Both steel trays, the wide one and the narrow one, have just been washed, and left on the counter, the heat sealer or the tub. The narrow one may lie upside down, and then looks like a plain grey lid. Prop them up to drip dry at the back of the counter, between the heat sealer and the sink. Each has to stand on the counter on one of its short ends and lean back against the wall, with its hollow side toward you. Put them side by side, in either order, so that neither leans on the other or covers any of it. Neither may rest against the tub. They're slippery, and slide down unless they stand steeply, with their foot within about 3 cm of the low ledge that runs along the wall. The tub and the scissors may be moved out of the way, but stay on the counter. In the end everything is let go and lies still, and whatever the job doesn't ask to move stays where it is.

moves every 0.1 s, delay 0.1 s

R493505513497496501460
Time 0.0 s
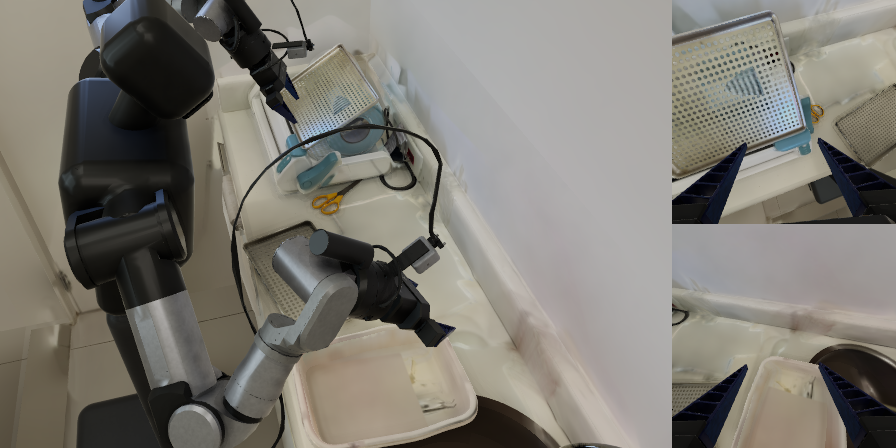C544 R542696413569560540549500413104e457695362 L477696560556583500501500400103e378642579

R486510525494491502460
R484510530493489501460
R484510530492489501463e509486494
R483511531491488502475e513481492
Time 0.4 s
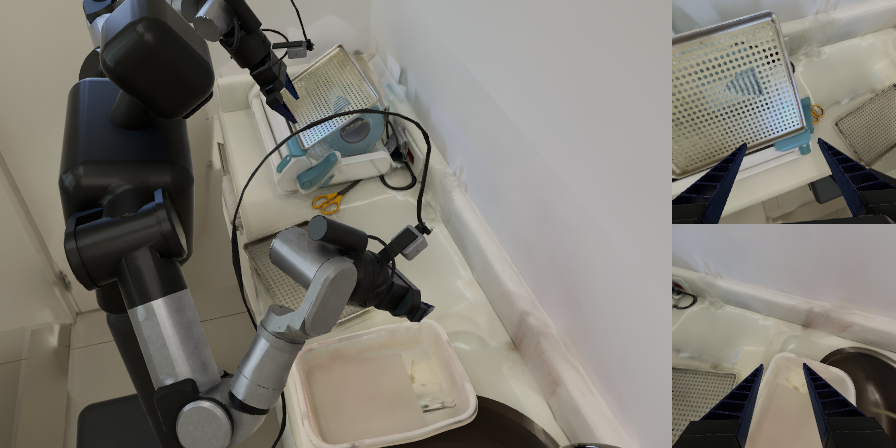C544 R536701424562566542560494421044e459693363 L477696560556583500501500400103e378642579

R486508524494490502490
R486508523493489502500
R484510527491487502500
R489507520494491502500e513484498
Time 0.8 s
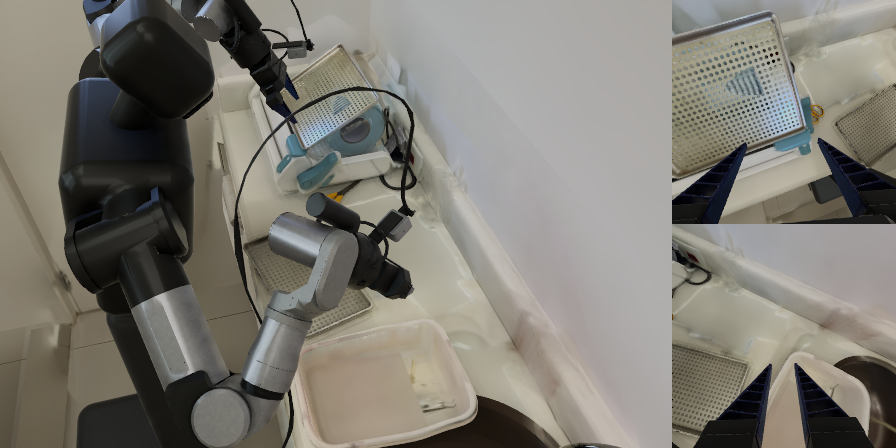C544 R530705435553573544573488433034e465687362 L477696560556583500501500400103e378642579

R489507519494490502500e515481498
R486510523491486502500
R483512528490485503500
R484511528489485503500
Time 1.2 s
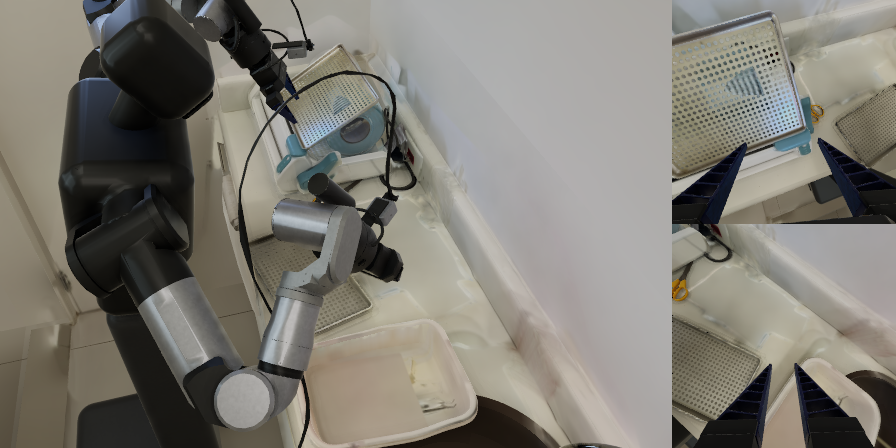C544 R525709444543579543584483448034e473681365 L477696560556583500501500400103e378642579

R484511528490484503500e526480517
R485511526490485503500e524478517
R487512522489486502500
R485512525490485503500
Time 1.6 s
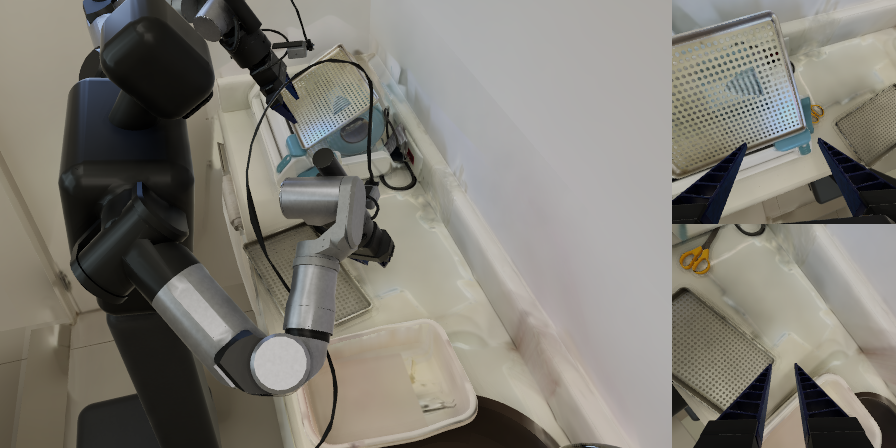C544 R518713455530587539594481471034e483675374 L477696560556583500501500400103e378642579

R485512525490485503500e521484527
R486512523489485503500e520480527
R488512521489485503500
R488513522490485503500
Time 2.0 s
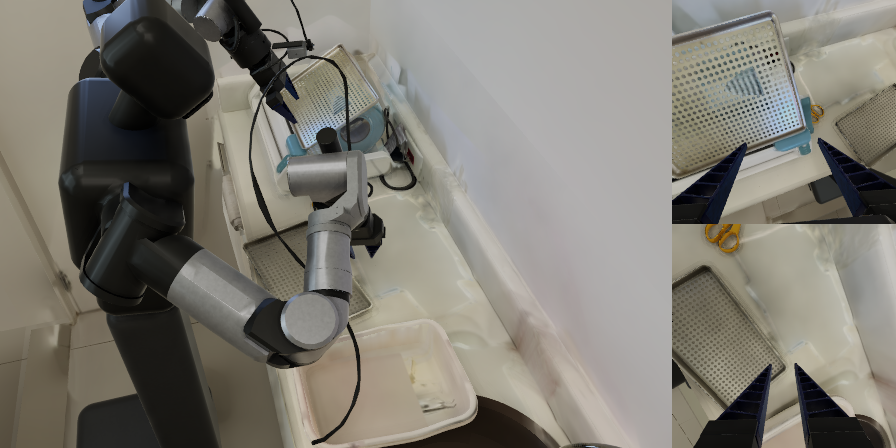C544 R512719464518594530598483495034e490671386 L477696560556583500501500400103e378642579

R488513521490485503500
R487514521489485503500e512482533
R488515520489486503500e510478533
R491516519489486502500
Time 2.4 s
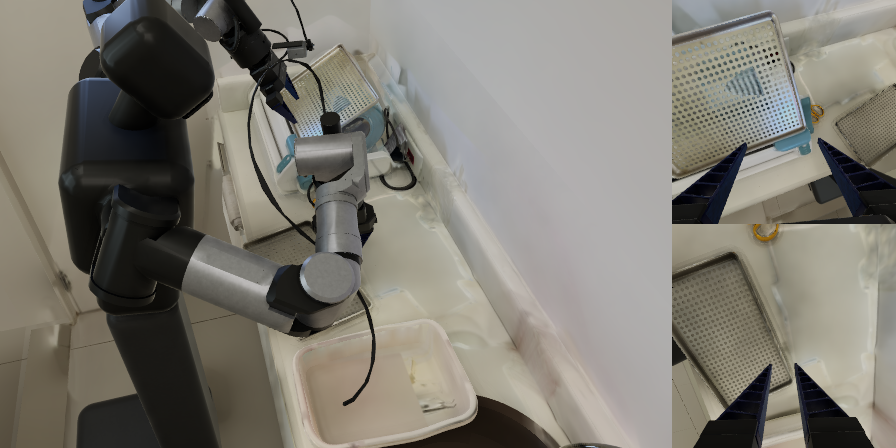C544 R507725473508598519597488520034e494668400 L477696560556583500501500400103e378642579

R491517517491486502500
R492516513492488502500
R494513509493492502500e501487522
R496512507495494502500e502485518
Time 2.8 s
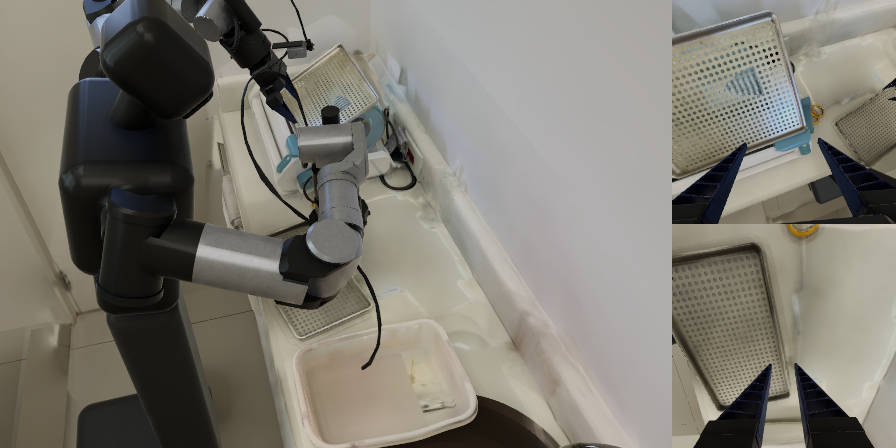C544 R502731479502600508593495537034e495665412 L477696560556583500501500400103e378642579

R500510505496495500500
R498509504496496500500
R498507504497496500500
R500506502498497500500
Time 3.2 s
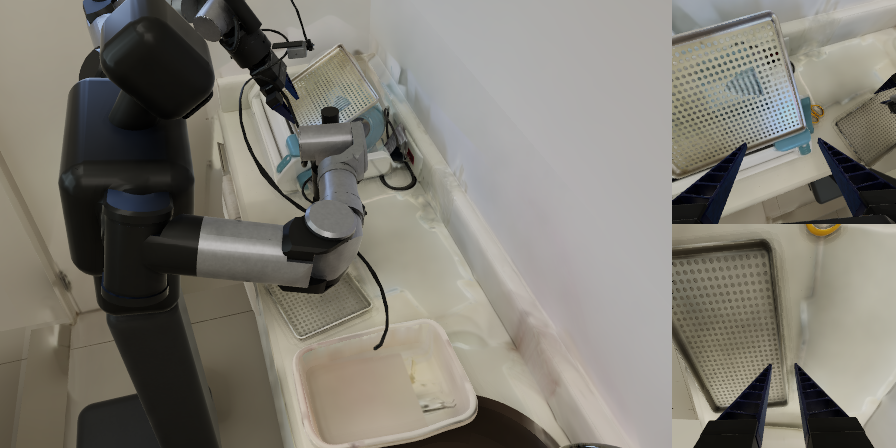C544 R502735481501600503590497544034e495662418 L477696560556583500501500400103e378642579

R500505501498497501500e501490506
R499504502498497501500e501488507
R501504501
R499505502498498500500
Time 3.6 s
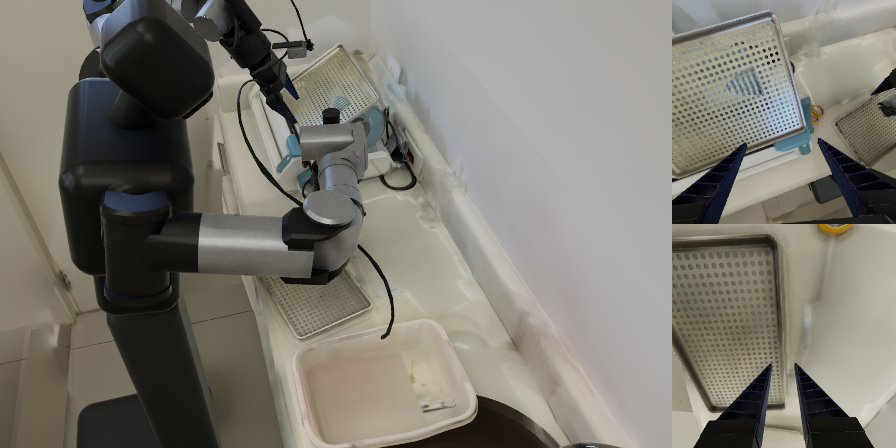C544 R501737482500600501588499547034e495660420 L477696560556583500501500400103e378642579

R499503502
hold
hold
hold
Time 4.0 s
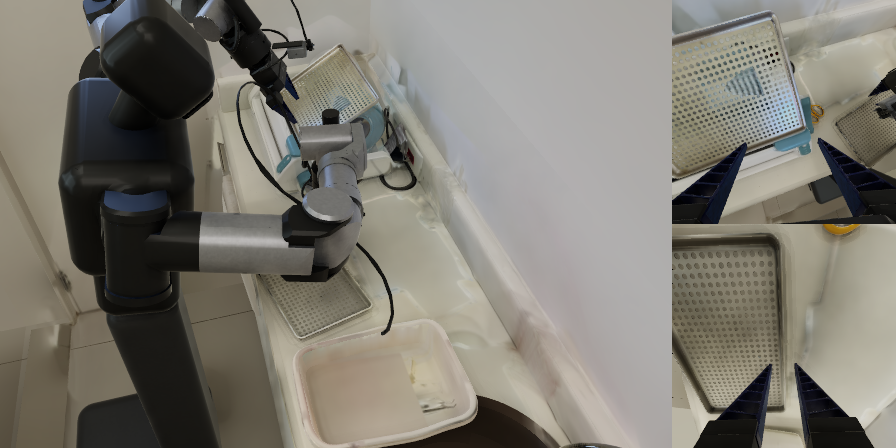C544 R501738482500600500588500548034e495661421 L477696560556583500501500400103e378642579

hold
R501502499
R501504499
R501506499
R500505499
R500505499
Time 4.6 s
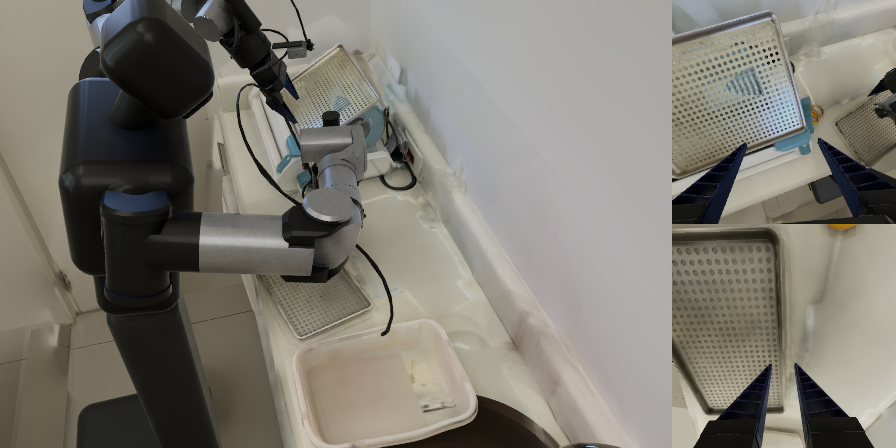C544 R502739482500600500588500548034e495661421 L477696560556583500501500400103e378642579

R500506500
R500507500e501498498
R500505500e501496498
R501503499
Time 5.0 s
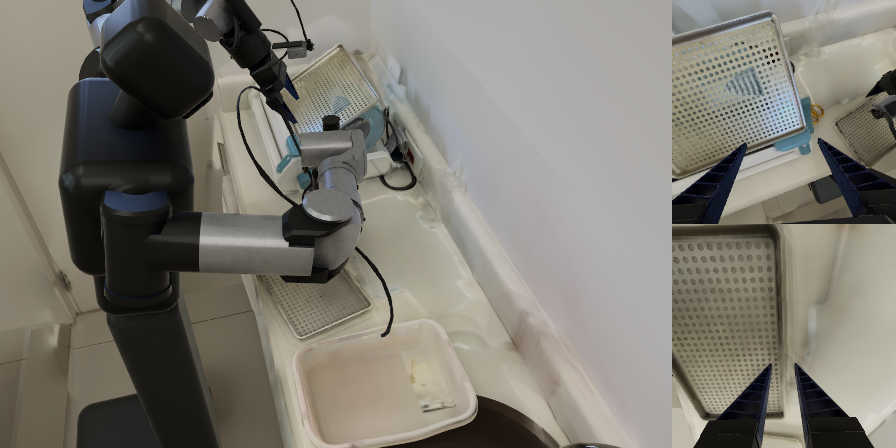C544 R501741482500600500587500549034e495662421 L477696560556583500501500400103e378642579

R501504499
R500506499
R500505499
R500505500
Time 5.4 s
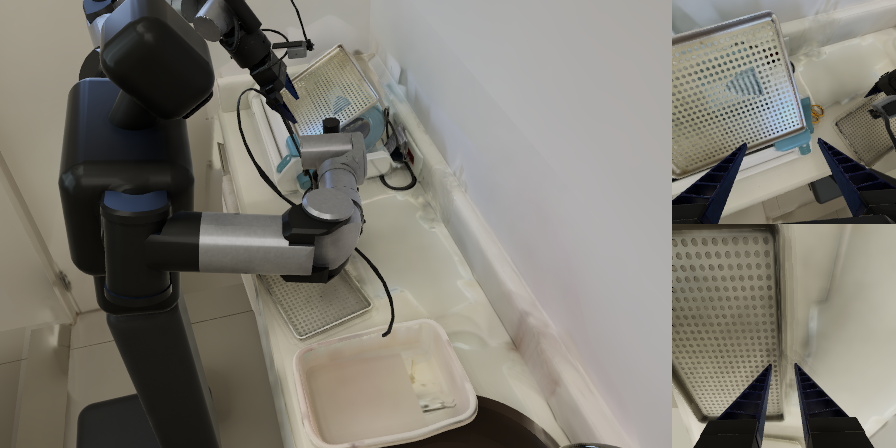C544 R502743481500600499587500549034e495662421 L477696560556583500501500400103e378642579

R500506501
R500507500
R500505500
R499505500
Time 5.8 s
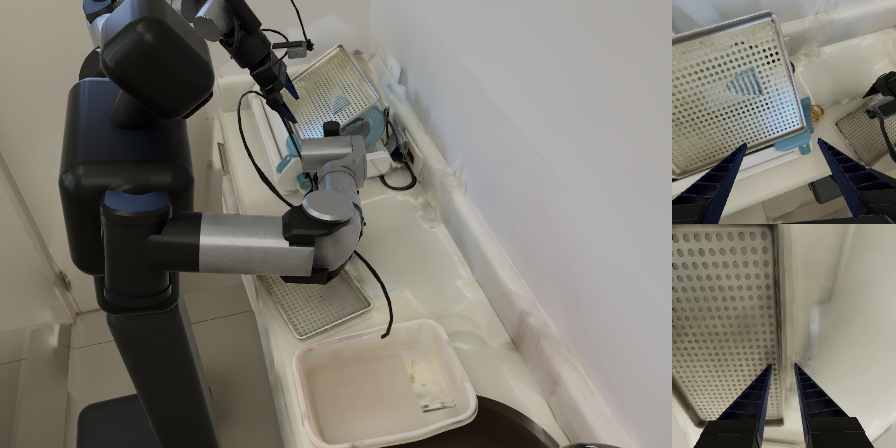C544 R502745482500600500588500548034e495662421 L477696560556583500501500400103e378642579

R499506500
R500500500
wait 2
R499499500
R499498499
R499498499
hold
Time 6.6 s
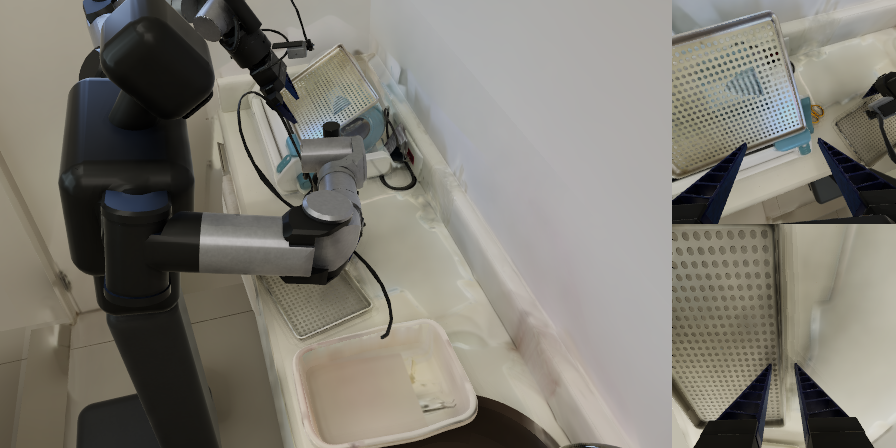C544 R502745481500600499587500548034e495663421 L477696560556583500501500400103e378642579

hold
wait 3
R500500500500500500467
R500500500500500500467
R500500500500500500481
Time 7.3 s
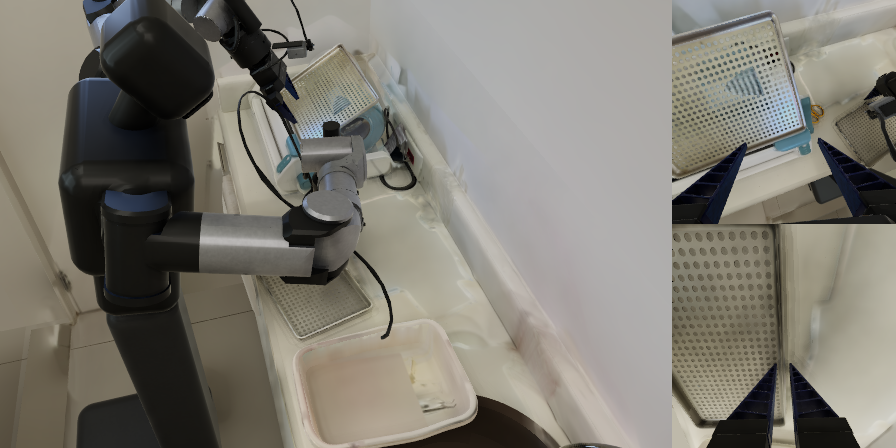C544 R501744481500600500587500548006e495662421 L477696560556583500501500400103e378642579

R500500500500500500495
R500500500500500500495
R500500500500500500495
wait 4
R500493500497500506495
R499485500494500512495
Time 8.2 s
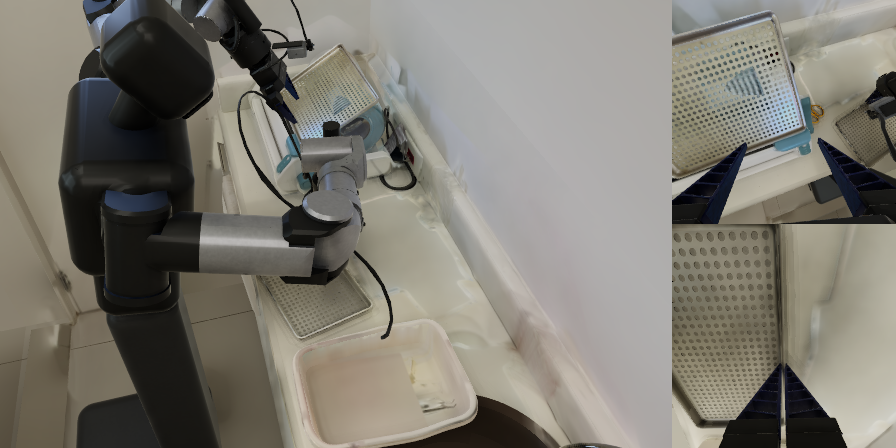C544 R501744481496600497587505549006e494662423 L477696560556583500501500400103e378642579

R502479502493502514496
R503478500494503515500
R512472495501508511500
R520467491508513507500
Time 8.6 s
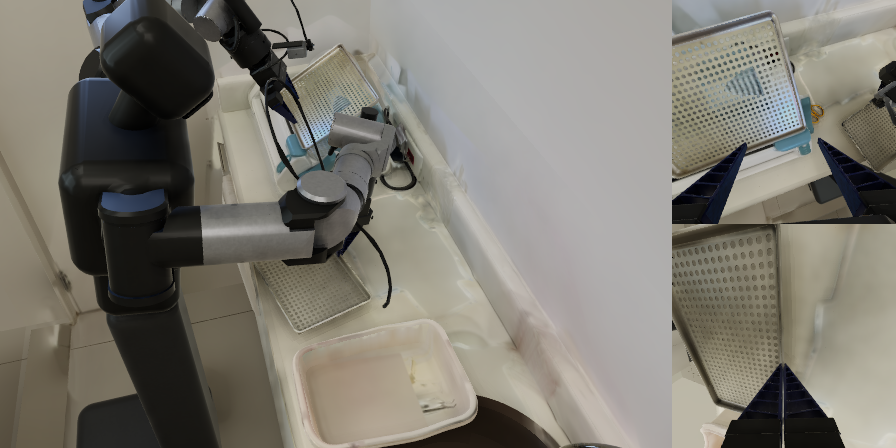C544 R502734480476597492586525544004e494658427 L477696560556583500501500400103e378642579

R526466487510515504498e510479466
R525469487511514504498e508480466
R527471485511514503498
R528473485511514503498
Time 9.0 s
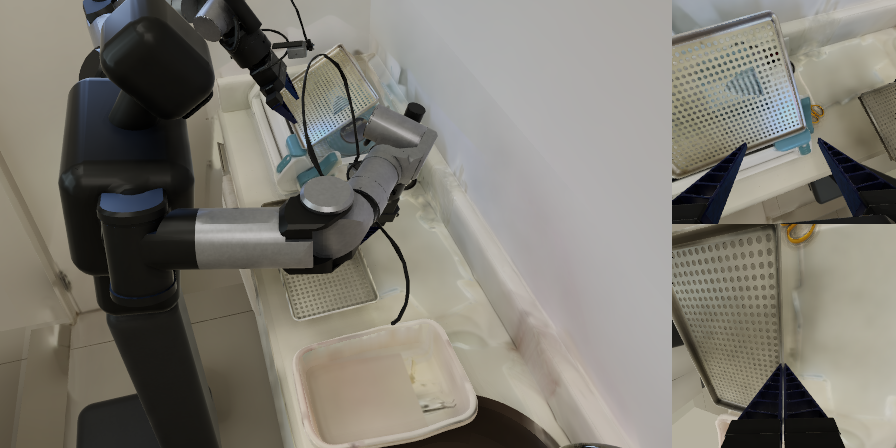C544 R513720474471595513592524529004e496652415 L477696560556583500501500400103e378642579

R528476485511514502498
R528476485512515501498
R528478484512515501498
R527479484512514501498
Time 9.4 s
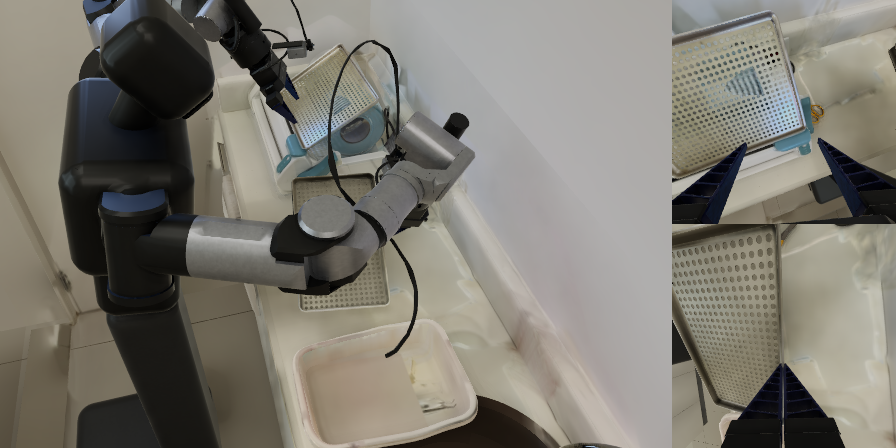C544 R525710468474590534597523513004e496649402 L477696560556583500501500400103e378642579

R527481484512514500498
R527482483512514499498
R516490490507508500498
R516491490507508499498
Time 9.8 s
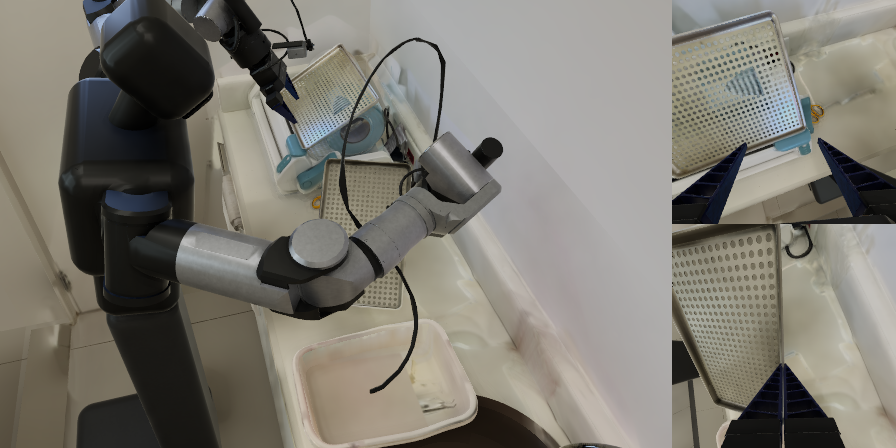C544 R535704461482584551598521499004e495649390 L477696560556583500501500400103e378642579

R522487487510512499498
R528485480512515498498
R525487483512514497498
R525488482511514496498
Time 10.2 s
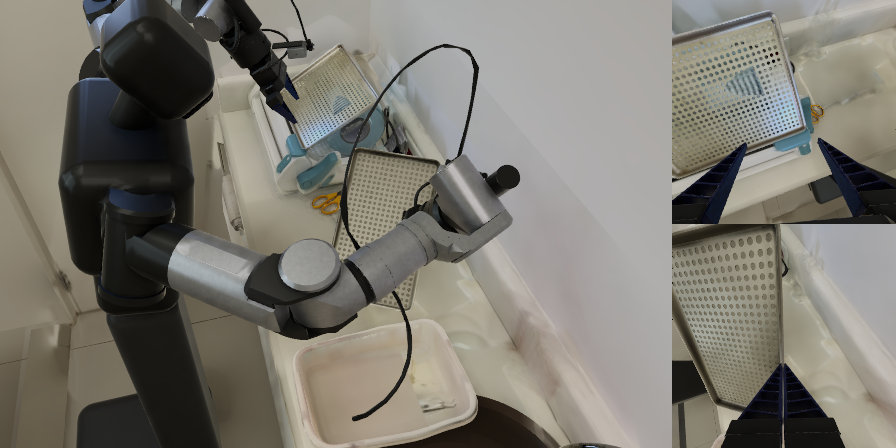C544 R545698455496575566597519484004e491650381 L477696560556583500501500400103e378642579

R524488483511514496498
R523490482511514495498
R522491483510514495498
R522492483510514495498
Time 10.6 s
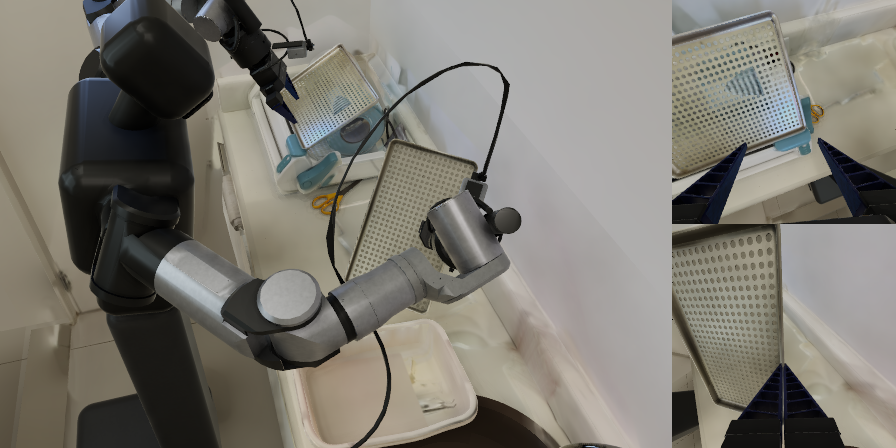C544 R555694447516564575593515467004e485652370 L477696560556583500501500400103e378642579

R522491484510514494498
R522493483509514493498
R520494484509514493498
R519496484509514493498
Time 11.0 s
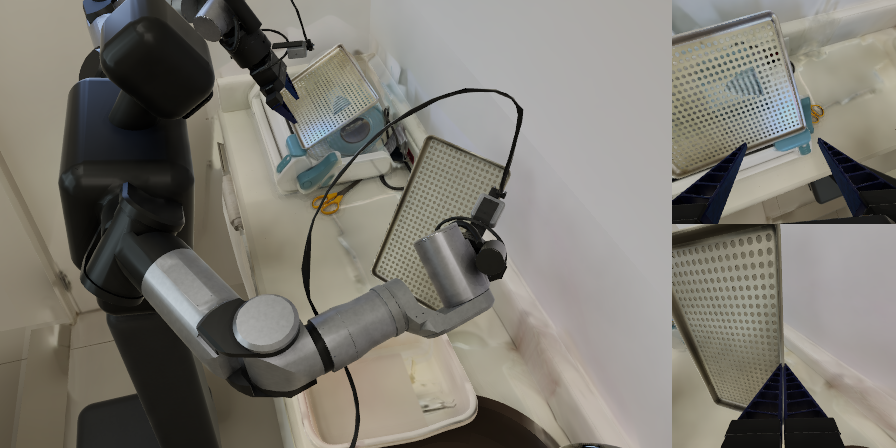C544 R565690440538551577586512450004e478653361 L477696560556583500501500400103e378642579

R519497485508514492498
R519498486508514491498
R518499486507513491498
R517501487507513491498
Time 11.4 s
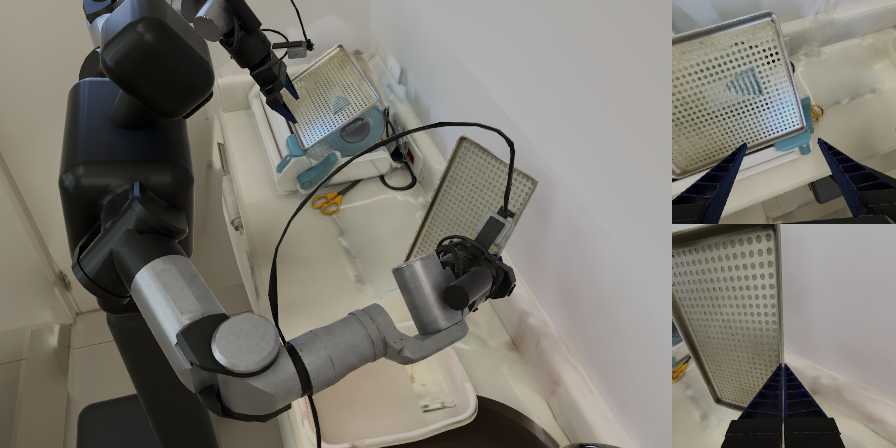C544 R574689434559536572575508434004e473654355 L477696560556583500501500400103e378642579

R517501487506514490498
R515505488505514490498
R513509490505513490498
R511515493504513490498
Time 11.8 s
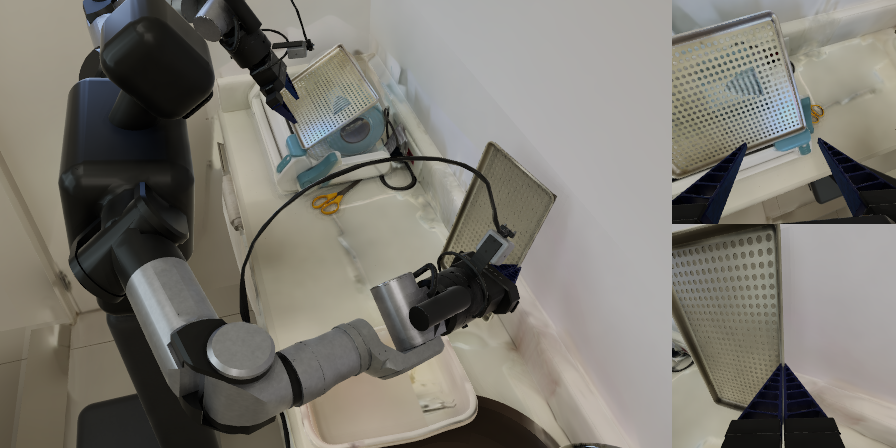C544 R581690428578519560560505420004e471655354 L477696560556583500501500400103e378642579

R510516494503513491498e513495510
R505513497501508495498e509501508
R503511502
R504509502
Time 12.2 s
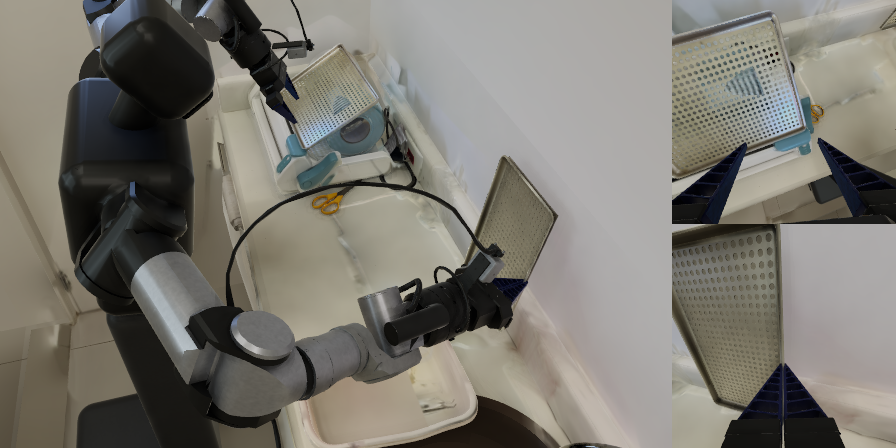C544 R583696427585511551551502414004e474655356 L477696560556583500501500400103e378642579

R505510499
R505507499500501500498
R504506499
R503505500
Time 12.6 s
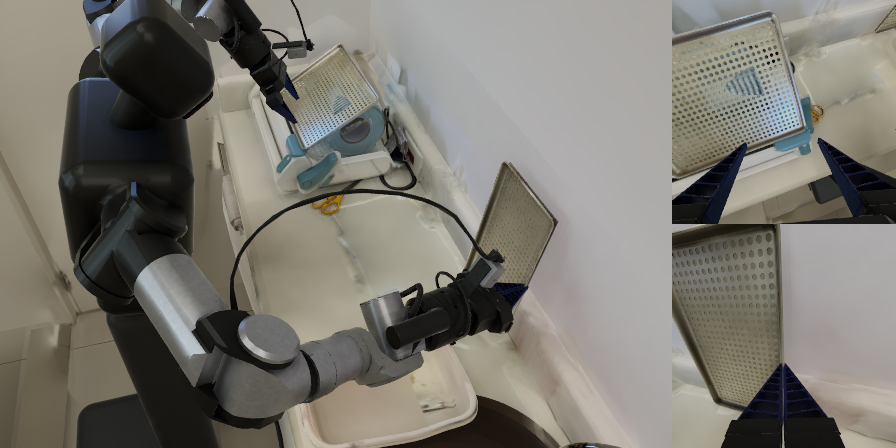C544 R585700427586511550550502414004e475658358 L477696560556583500501500400103e378642579

R503504500500501500498
R503503500
R503503499
R503503499
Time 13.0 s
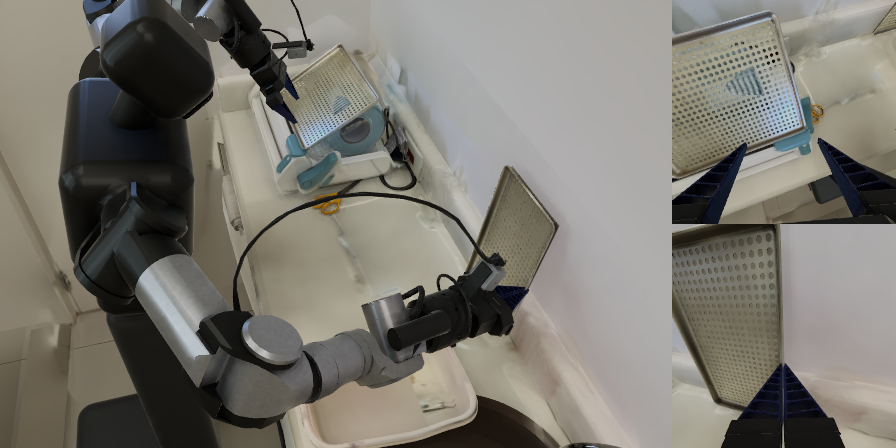C544 R585702427586512550550502413004e475659358 L477696560556583500501500400103e378642579

R502501499
hold
hold
hold
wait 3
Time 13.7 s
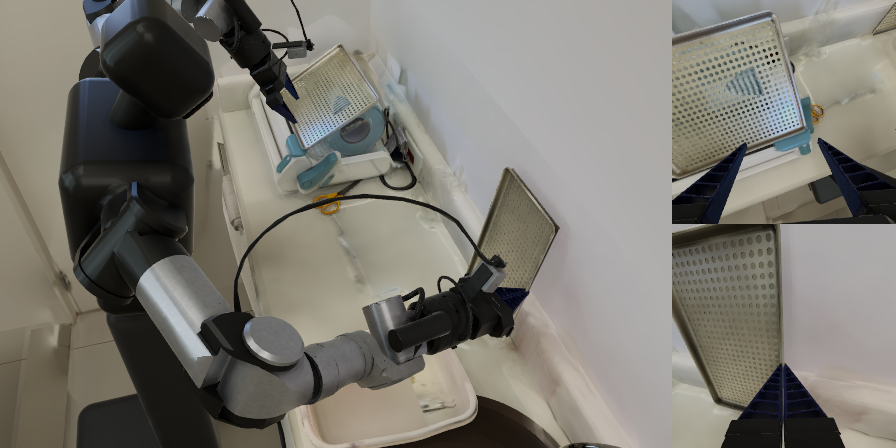C544 R586702427586512550550502413004e476660359 L477696560556583500501500400103e378642579

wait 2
R501502500500500501498
R501505500
R501505501500500502498
R501505501
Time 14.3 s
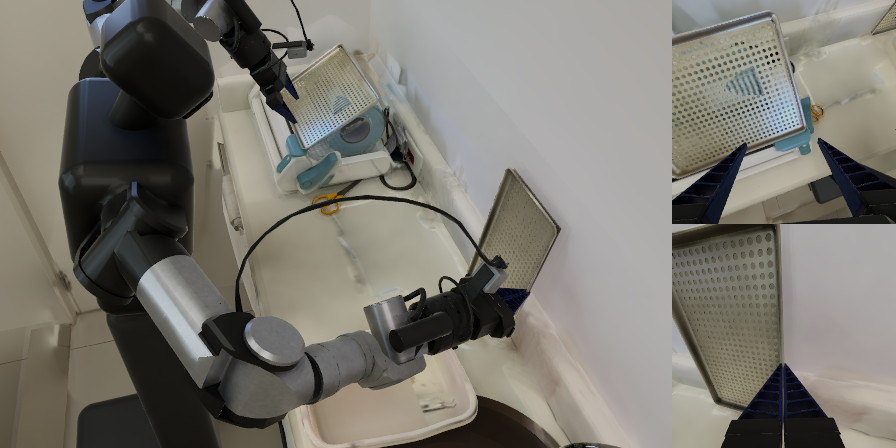C544 R586704427586513549549503413004e476661359 L477696560556583500501500400103e378642579

R501505500
R500506501499500501498
R500507500
R500505501
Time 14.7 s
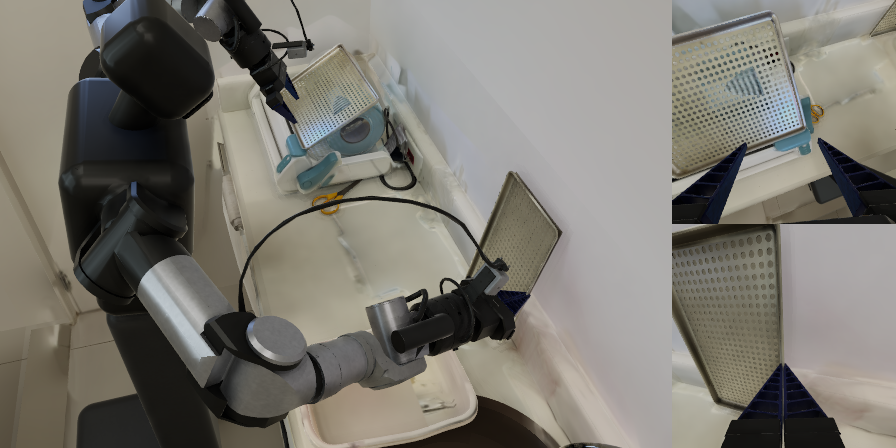C544 R587705427586514549549504413004e476661360 L477696560556583500501500400103e378642579

R500505500
R500506500
R500507500
R499506500
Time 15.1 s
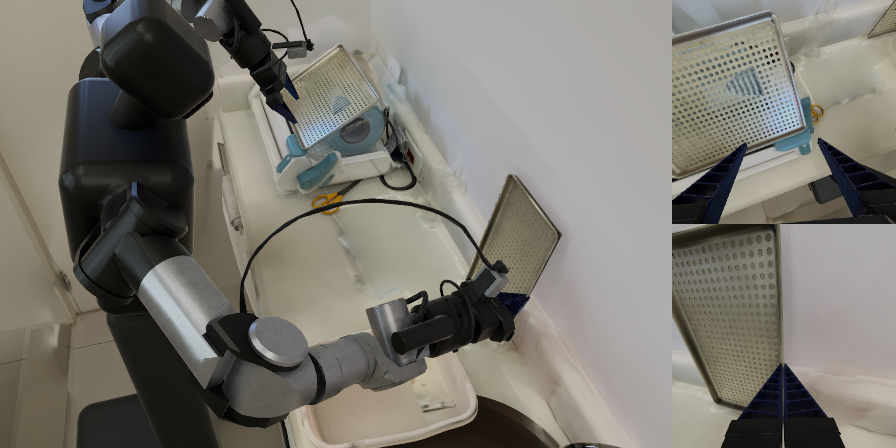C544 R587707427586514549549503413004e476663360 L477696560556583500501500400103e378642579

R499505499
R500505500
R500506500
R500505500
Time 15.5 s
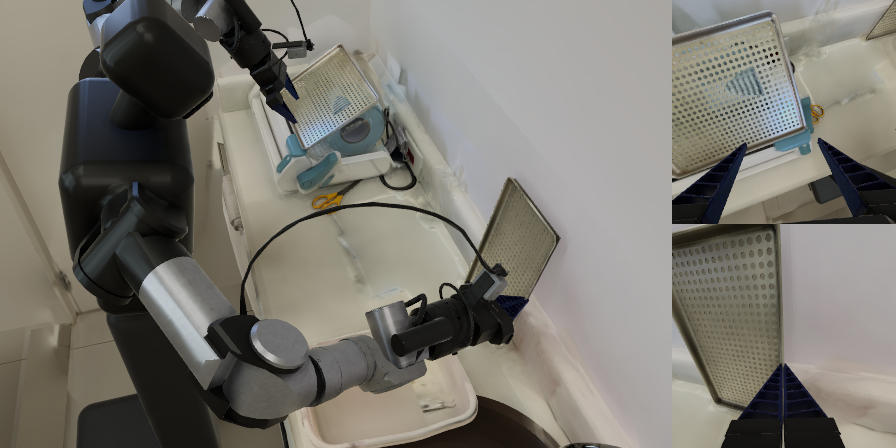C544 R587709427586514549549504413004e477664360 L477696560556583500501500400103e378642579

R500506499
R499508499
R498510499
R500500500500500500498
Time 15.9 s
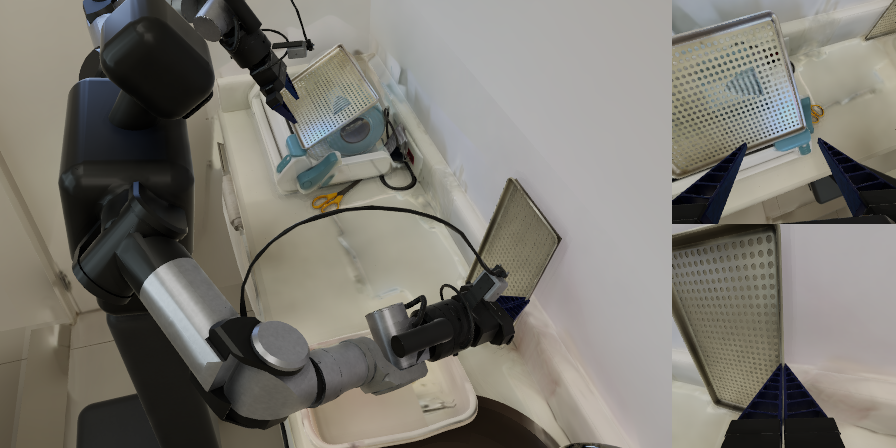C544 R587709428586512549549503413004e477665361 L477696560556583500501500400103e378642579

hold
hold
hold
hold
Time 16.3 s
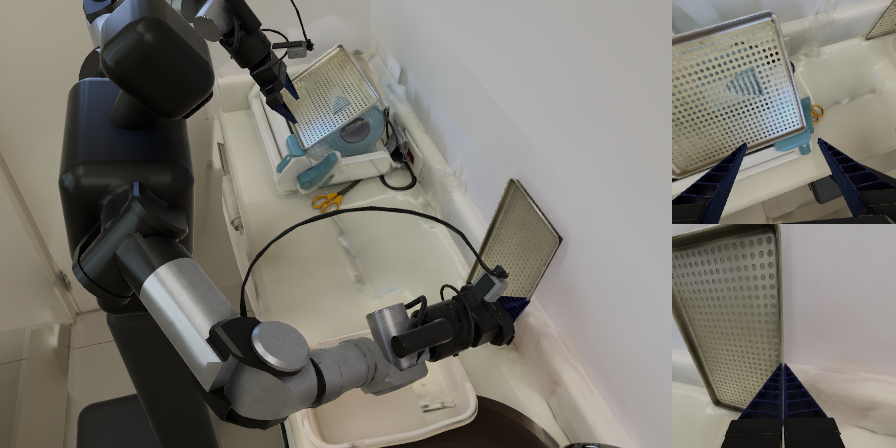C544 R587709427586513549549504413004e477665361 L477696560556583500501500400103e378642579

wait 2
R499501500500500500531 L504498504502502501460
R499501500500500500531 L508495508504504501460
R499501499500500500522 L509494510504505501460
R499501499 L509495510504505502462
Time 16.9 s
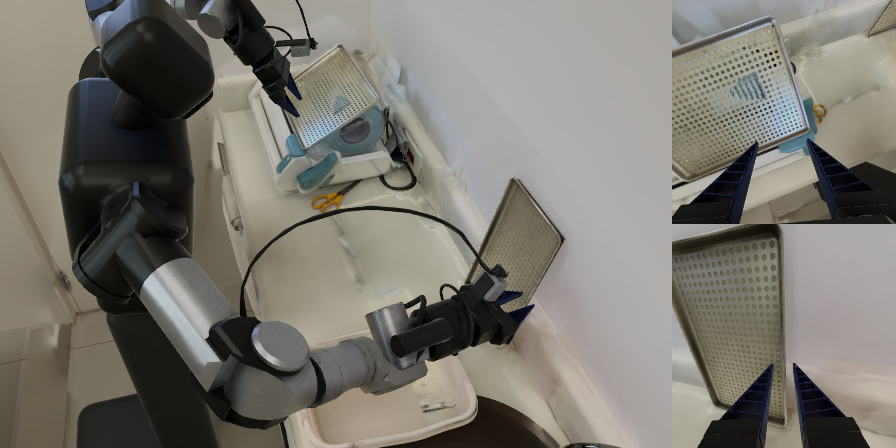C544 R587709428586512549549504413033e477665361 L479694563555583501495504400059e381640580

R499501499 L510495510504504502475
L508495508503503501489
R495500496 L507495508504504501500
R490499494 L508495508505505502500
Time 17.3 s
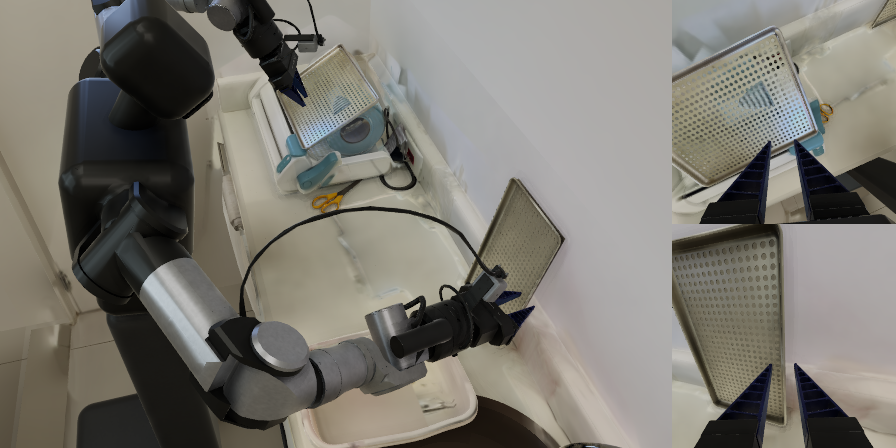C544 R586709427586513549549504413033e476665360 L483692566554584502489510401034e385636580

R488499494 L509495509505506502500
R488499495 L509495510506506502500
R492500496 L507496508504503501500
R492500495 L506496506503504501500
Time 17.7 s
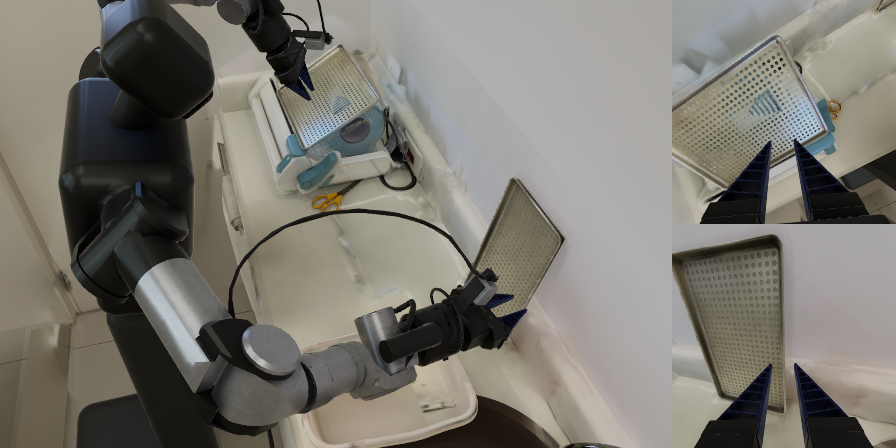C544 R582708425586512549549503413033e473662357 L486690570552585505481516403034e389632580

R489500494 L507497507504505502500
R487499493 L508496508505505502500
R486499494 L507496508505505502500
R488499494 L506497507504504502500
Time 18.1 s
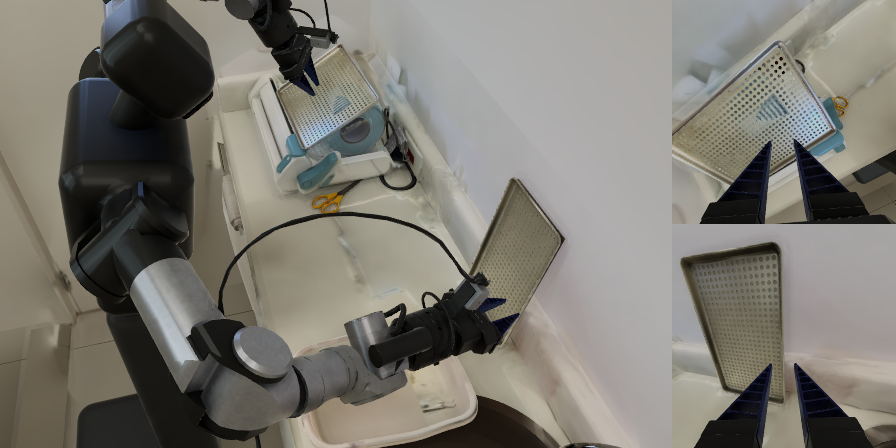C544 R578708422586512549549503413033e471660354 L489689573550586506473522406034e392629579

R488499495 L506497507504505502500
R488499494 L506497507505505502500
R487499494 L506497507505505502500
R487499493 L506498508505505502500
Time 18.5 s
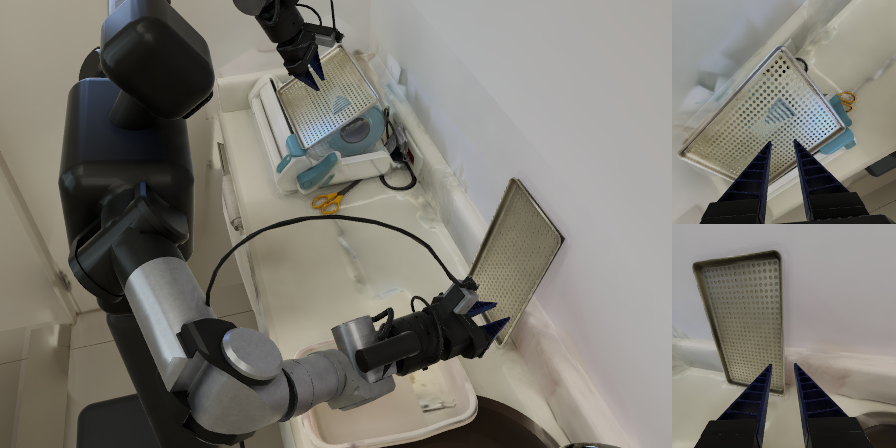C544 R573707419586512549549503413033e468657352 L492687575548587508465528411034e396626578

R488499494 L505498507504504502500
R488499494 L505498506505505502500
R487499494 L506498507505505502500
R487499494 L506498508505505502500
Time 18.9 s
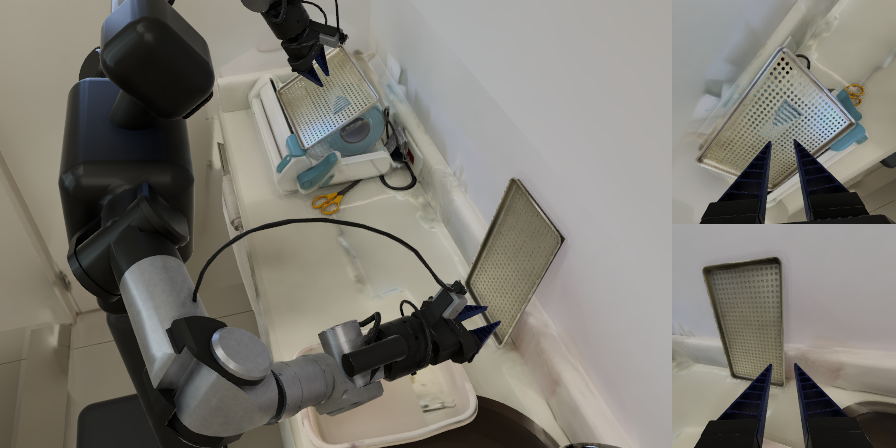C544 R568706416586512549549503413033e465653349 L494686578547588511458533416034e399624577

R487499494 L506498507505505502500
R488500494 L505498506504504502500
R493501497 L507498508505506503500
R498501499 L508497510507508503500
